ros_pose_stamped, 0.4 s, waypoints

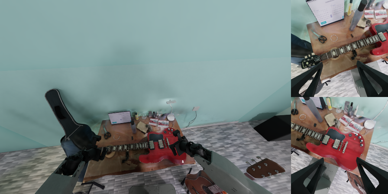R 375 -162 278, 51 25 -82, 43 -90 0, 89. L 366 378 275, 55 -15 -82, -26 -97 0, 90. Base. Head 0 40. Camera 154 64 946, 75 -3 -66, -4 -100 0
right_pose: {position: {x: 0.3754, y: -0.1622, z: 0.2780}, orientation: {x: -0.931, y: -0.211, z: -0.291, w: 0.067}}
right_gripper: {position: 0.0892}
left_pose: {position: {x: 0.3657, y: 0.3776, z: 0.2753}, orientation: {x: 0.946, y: -0.125, z: 0.296, w: 0.041}}
left_gripper: {position: 0.0895}
base: {forward: 0.0000, left: 0.0000, turn_left: 0.000}
head: {pan: 0.000, tilt: 0.697}

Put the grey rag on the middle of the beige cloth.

right_pose: {position: {x: 0.3754, y: -0.1622, z: 0.2780}, orientation: {x: -0.931, y: -0.211, z: -0.291, w: 0.068}}
left_pose: {position: {x: 0.3657, y: 0.3776, z: 0.2753}, orientation: {x: 0.946, y: -0.125, z: 0.295, w: 0.040}}
left_gripper: {position: 0.0894}
base: {forward: 0.0202, left: -0.0040, turn_left: -0.003}
